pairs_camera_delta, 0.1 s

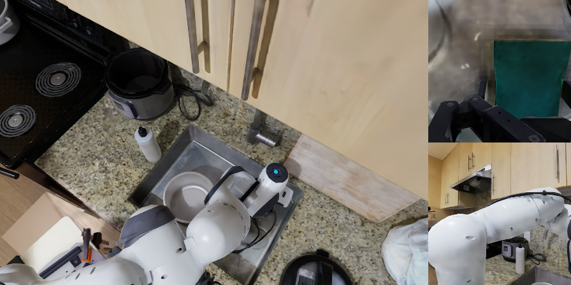R 186 245 1135, -1 47 89, -30 -85 44, 85. Camera 1135, 0 -45 -89

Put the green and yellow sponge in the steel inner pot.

position x=+3 y=-1 z=+6 rotation rx=+1.0 ry=+0.7 rz=+0.2 grip=-41
